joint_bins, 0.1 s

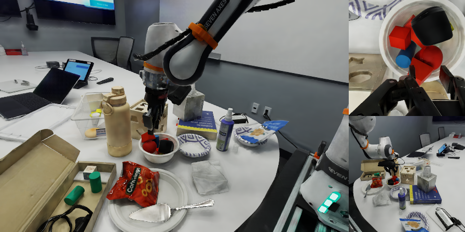R joints 5 16 17 -130 -14 151 5, 514 214 119, 9 0 -100, -46 89 -4, 40. Camera 75 565 446, 63 -65 -43, -70 -71 6

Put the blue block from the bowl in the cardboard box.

126 127 128 127 130 128 125 114
